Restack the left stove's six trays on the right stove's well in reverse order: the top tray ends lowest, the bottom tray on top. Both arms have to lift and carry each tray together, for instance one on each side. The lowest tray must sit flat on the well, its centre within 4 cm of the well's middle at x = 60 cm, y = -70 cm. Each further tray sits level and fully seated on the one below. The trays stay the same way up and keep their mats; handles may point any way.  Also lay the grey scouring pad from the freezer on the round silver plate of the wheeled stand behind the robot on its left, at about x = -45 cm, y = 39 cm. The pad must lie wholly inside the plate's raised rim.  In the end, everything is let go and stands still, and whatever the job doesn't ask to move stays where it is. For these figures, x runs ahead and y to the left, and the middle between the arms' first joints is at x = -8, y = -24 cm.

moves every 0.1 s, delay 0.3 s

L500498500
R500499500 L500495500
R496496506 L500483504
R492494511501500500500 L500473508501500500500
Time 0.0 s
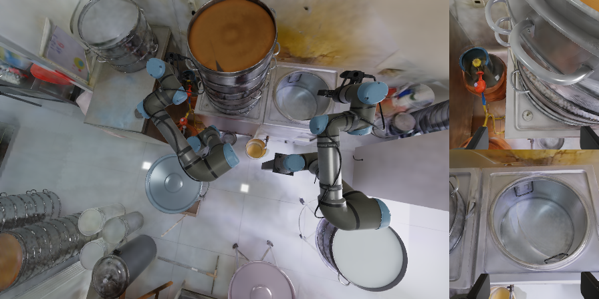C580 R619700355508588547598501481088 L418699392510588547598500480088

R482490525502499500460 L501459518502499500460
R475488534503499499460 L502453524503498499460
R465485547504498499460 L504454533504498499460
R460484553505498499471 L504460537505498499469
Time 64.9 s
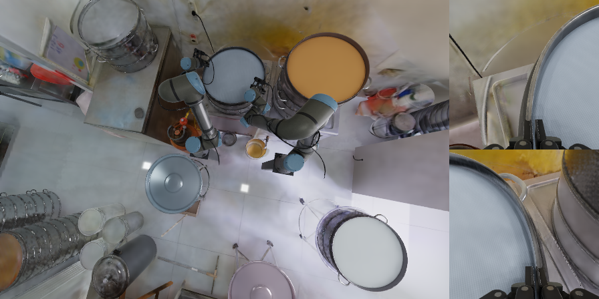C580 R542780418536571561586500449006 L432780482536571561586500450006

R500495500 L500495500
R500482500 L500482500
R500469501 L500470501
R499449501 L500449502
R499439502 L500438502
R500428502 L500427501
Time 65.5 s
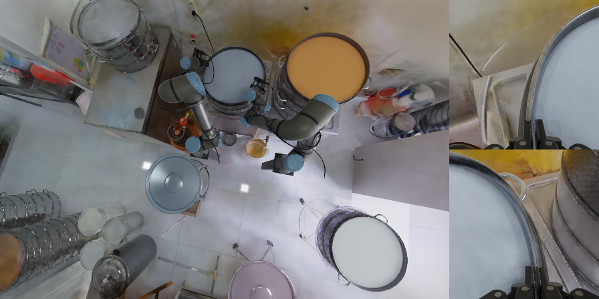C580 R542778418536571560586499449006 L432777482536571560586499450006

R500426503 L500425500
R502423504501499500495 L499424498501499500495
R503423506501498500495 L498423497501498500495
R504423508501496500495 L497424494501496500495
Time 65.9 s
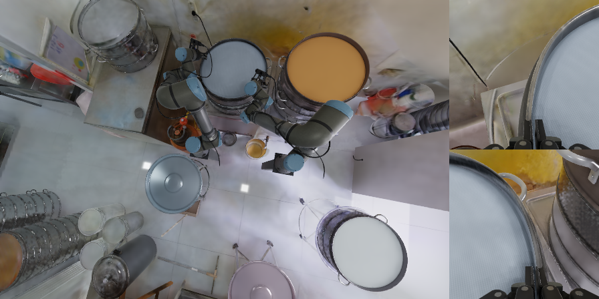C580 R542756418536571560586499449006 L432756482536571560586499450006

R505424510501495500495 L496423493501496500495
R507429512501494500495 L496429490501495500495
R509434512501494501495 L497434489501494500495
R519450511501494501495 L507450486501493500495
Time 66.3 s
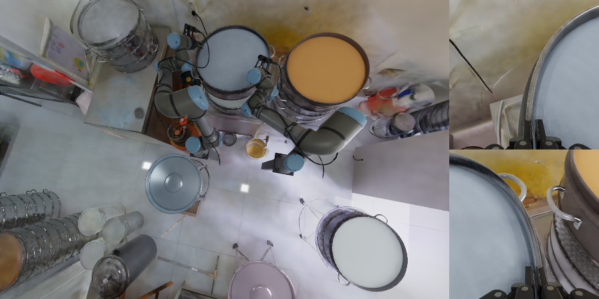C580 R543730420534571561588499452006 L431729480533571562588500453006

R528462510501494501495 L517461484501493500495
R547479507501493500495 L536480480501494500495
R559487506501493500495 L547489478501494499495
R571495503501493500495 L561496476501494499495
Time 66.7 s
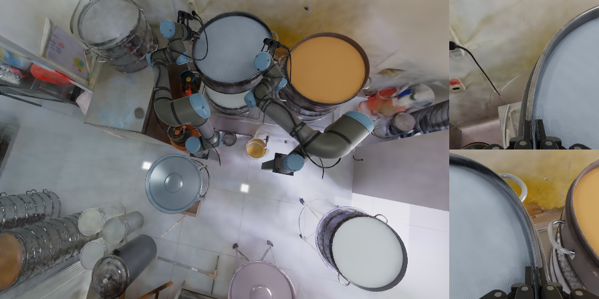C580 R547709424529571564591500459006 L431708476528571564592500460006

R574496502501494500495 L565495475501494500495
R577497501501494500495 L568496474500494500495
R577496502501494500495 L568496474501494500495
R576496502501494500495 L568497474501493500495
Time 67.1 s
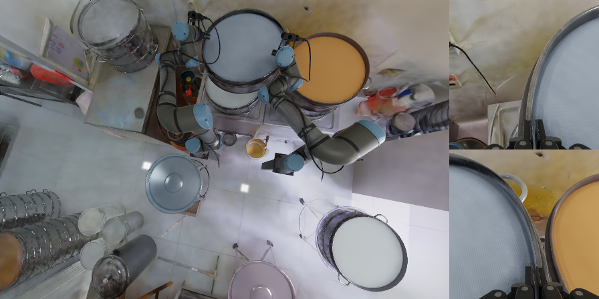C580 R569705426523571567595500467006 L448705468523571566595499467006

R576497502501494500495 L569496474501493500495
R575497502501493500495 L569496474501493500495
R575498502501493500495 L569497475501494499495
R575497502500493500495 L570498475501494499495
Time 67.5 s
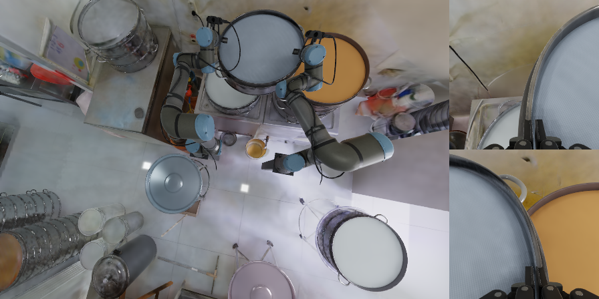C580 R597705427518571568597500475006 L473705458517571568597500475005

R575496503501494500495 L570497475501494499495
R574496503501494500495 L570497475501493500495
R574497503501494499495 L570497475501493500495
R574496503501494499495 L571497475500493500495
